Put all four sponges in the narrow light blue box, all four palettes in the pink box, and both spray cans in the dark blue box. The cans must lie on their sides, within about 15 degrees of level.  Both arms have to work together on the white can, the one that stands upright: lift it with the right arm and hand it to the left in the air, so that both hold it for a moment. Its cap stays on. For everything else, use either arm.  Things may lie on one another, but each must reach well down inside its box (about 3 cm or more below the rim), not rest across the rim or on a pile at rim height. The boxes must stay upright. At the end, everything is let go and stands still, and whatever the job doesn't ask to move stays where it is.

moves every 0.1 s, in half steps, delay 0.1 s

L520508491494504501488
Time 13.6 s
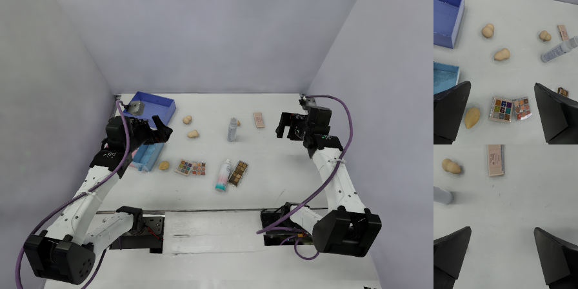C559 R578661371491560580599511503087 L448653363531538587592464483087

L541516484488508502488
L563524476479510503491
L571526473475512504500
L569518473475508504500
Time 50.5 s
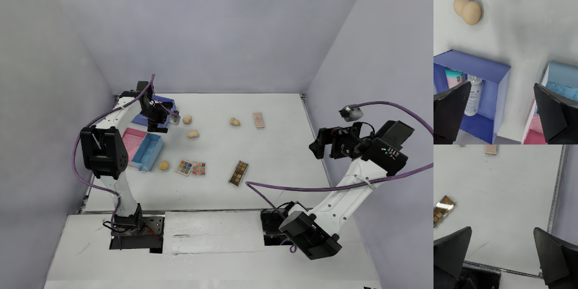C559 R595638341482558579597500523086 L441685393539588527486535407086

L557478438494488501500
L557480438494488501500
L557482436492488501500
L557482436492488501500
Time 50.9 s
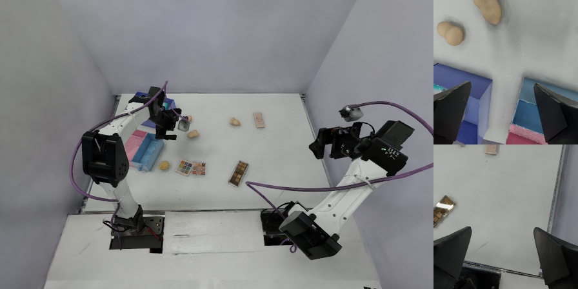C559 R595638341482558579597500523086 L451686382538590521488527405086

L557484434492488501500
L556486432490486500500
L556486430490486500500
L556486432490486498500
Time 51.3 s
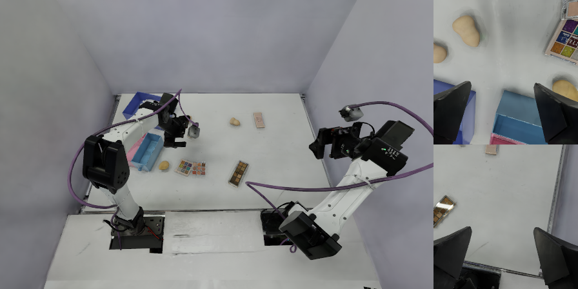C559 R595638341482558579597500523086 L461687372536592516491520402086

L556488430488486500500
L556488430488486500500
L556488430488488500500
L553490425486488500500
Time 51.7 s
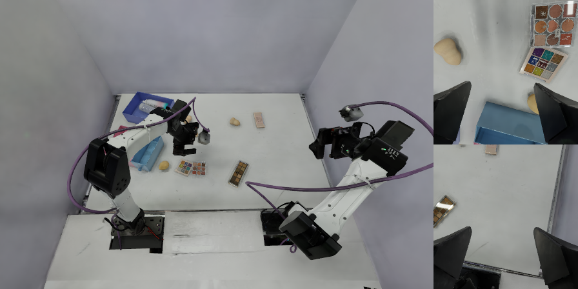C559 R595638341482558579597500523086 L471688361535593511495513401086

L553490425486486500500
L550496427486486500500
L547502433488488500500
L530500450492490499500
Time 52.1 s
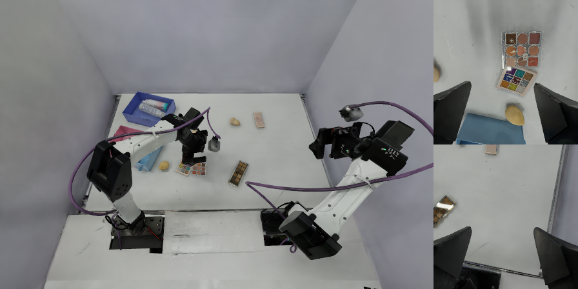C559 R595638341482558579597500523086 L480690350534594504498505400086

L519508473496490497500
L512516490501492496500
L511520498505494497500
L512510502505498495500
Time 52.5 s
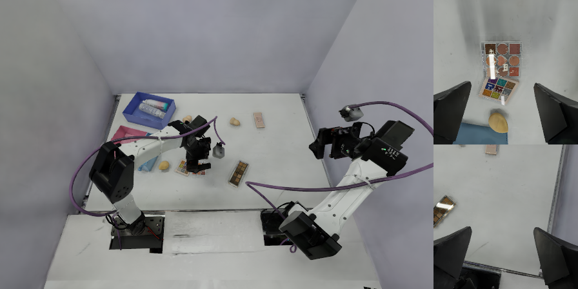C559 R595638341482558579597500523086 L483694344533594500502499400086

L511508508507498495500
L511508510507500495500
L509512508505500497500
L507508507
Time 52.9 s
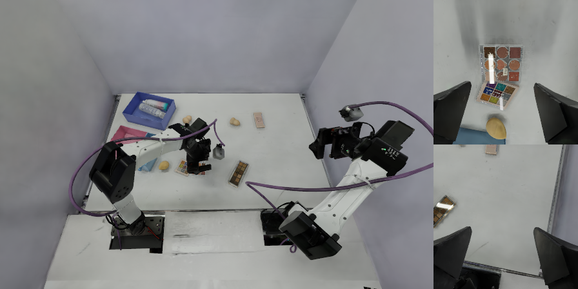C559 R595638341482558579597500523086 L483697344534594501504500400086

L507508507
L507514505
L506520503
L506520503
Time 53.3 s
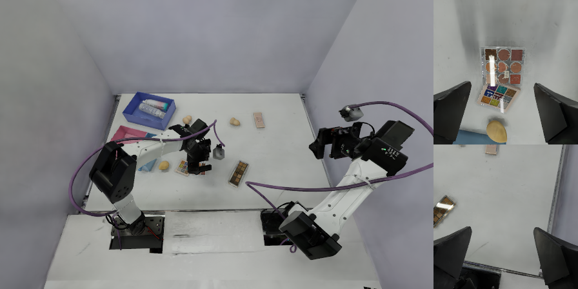C559 R595638341482558579597500523086 L484698344535594502504501400086

L506512503
L505506505
L505502505
L504502503
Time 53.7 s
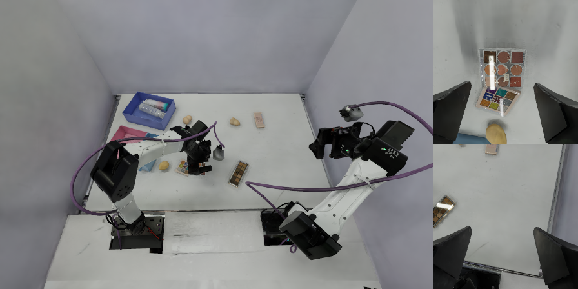C559 R595638341482558579597500523086 L484700344535594502504501400086

L504502501
hold
hold
hold
